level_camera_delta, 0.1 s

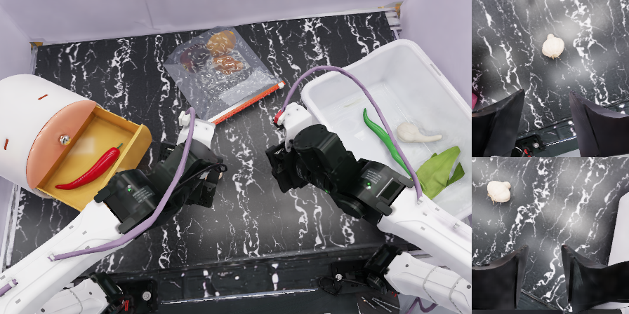R 97 673 235, -43 71 56, 82 5 57, 47. L -99 661 195, 13 81 57, 96 4 -28, 65. Camera 825, -1 94 35, 100 1 0

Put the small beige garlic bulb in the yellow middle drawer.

R514497504512480503497 L526536516507464497503
